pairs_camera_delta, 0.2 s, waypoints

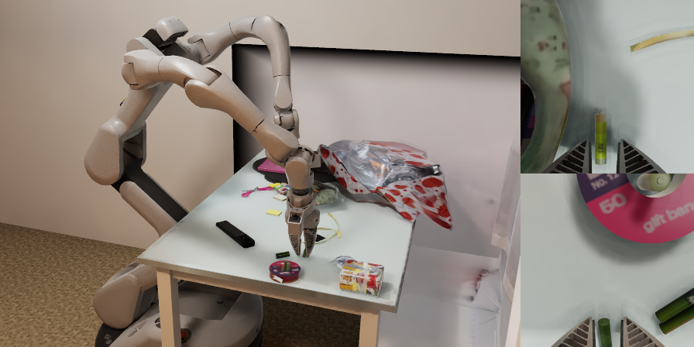R 134 244 1740, 7 82 57, -96 -10 27, 21. L 153 123 2063, 17 92 35, 8 34 -94, 22. Camera 845, 0 -94 -34

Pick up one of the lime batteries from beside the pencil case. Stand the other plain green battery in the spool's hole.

R: position x=+3 y=+0 z=+4 rotation rx=+0.3 ry=+0.0 rz=-0.4 grip=+2 | L: position x=-1 y=+3 z=+3 rotation rx=+0.2 ry=-0.5 rz=+0.0 grip=-1
